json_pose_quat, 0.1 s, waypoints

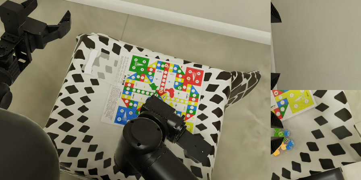R 312 -138 37, 1 -1 -100, -93 38 -1, 17. L 578 218 184, 95 -14 -27, -15 -99 0, 94. Camera 95 -131 967, 35 9 -93, 25 -97 0
{"right": {"position": [0.312, -0.138, 0.037], "rotation": [0.001, -0.559, 0.829, -0.005], "gripper": 0.017}, "left": {"position": [0.578, 0.218, 0.184], "rotation": [0.045, 0.795, -0.057, 0.603], "gripper": 0.094}}

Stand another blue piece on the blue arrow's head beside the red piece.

{"right": {"position": [0.307, -0.149, 0.031], "rotation": [0.002, -0.558, 0.830, -0.005], "gripper": 0.018}}
